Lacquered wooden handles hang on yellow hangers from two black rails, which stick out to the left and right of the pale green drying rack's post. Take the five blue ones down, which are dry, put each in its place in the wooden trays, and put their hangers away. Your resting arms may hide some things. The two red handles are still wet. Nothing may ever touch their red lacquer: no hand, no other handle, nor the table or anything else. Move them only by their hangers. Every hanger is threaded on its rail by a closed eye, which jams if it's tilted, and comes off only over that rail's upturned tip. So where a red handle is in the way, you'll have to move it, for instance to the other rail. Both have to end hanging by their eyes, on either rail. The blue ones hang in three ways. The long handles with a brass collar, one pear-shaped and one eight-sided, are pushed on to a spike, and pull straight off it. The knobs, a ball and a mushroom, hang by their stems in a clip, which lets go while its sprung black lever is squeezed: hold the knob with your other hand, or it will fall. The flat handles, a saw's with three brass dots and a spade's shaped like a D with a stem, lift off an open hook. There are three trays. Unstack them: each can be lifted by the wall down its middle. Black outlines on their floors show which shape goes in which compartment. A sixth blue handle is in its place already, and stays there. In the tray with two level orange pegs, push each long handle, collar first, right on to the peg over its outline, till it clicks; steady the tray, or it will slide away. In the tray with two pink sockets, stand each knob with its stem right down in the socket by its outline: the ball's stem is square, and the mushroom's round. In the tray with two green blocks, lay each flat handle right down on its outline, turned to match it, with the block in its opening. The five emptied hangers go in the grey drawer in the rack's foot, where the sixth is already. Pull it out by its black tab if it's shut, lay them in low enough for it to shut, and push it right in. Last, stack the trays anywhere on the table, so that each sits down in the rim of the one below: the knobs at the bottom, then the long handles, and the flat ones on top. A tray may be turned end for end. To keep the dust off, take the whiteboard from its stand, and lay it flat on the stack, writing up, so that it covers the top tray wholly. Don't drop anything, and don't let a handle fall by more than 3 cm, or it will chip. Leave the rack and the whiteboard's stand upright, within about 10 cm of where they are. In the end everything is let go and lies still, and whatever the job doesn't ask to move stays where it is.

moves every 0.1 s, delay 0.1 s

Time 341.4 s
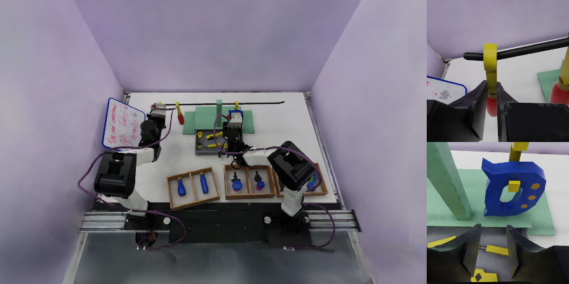C559 R520709400499521598600499501034 L432690410500499600597525501012

L509501500500498494500
L510501500500499494500
L510501500500499495500
L511501501500500495500
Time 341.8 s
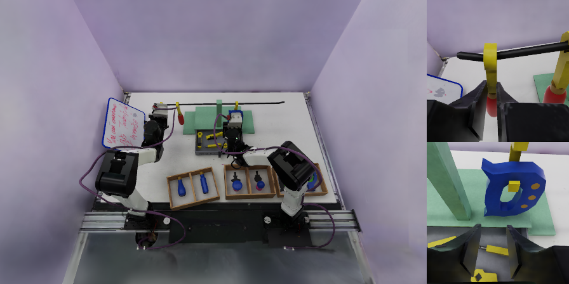C559 R520709400499521598600499501034 L434690410497498600598521504012

L513501501499501495500
L511501501499501496500
L508501501499501497500
L507501502499502498500
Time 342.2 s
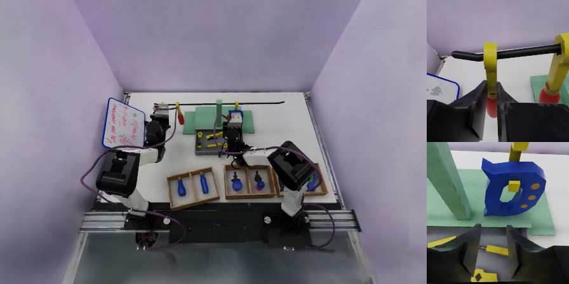C559 R520709400499521598600499501034 L435690410495498600598518505012

L507500502499502498500
L507501502499502498500
L507501502499502498500
L506500502
L505500502
